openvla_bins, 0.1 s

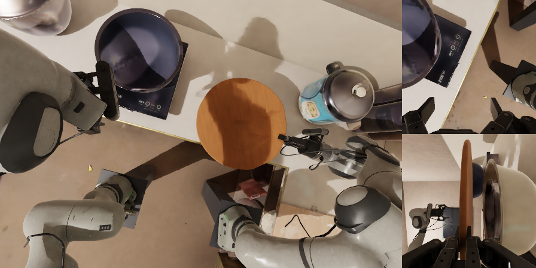R 348 14 793, -93 -34 -12, -15 5 99, 11. L -294 -72 524, -12 6 99, 16 99 -4, 88. Camera 932, 12 -6 -99

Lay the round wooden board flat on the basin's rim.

130 130 129 128 127 128 0 128 128 128 128 128 128 255
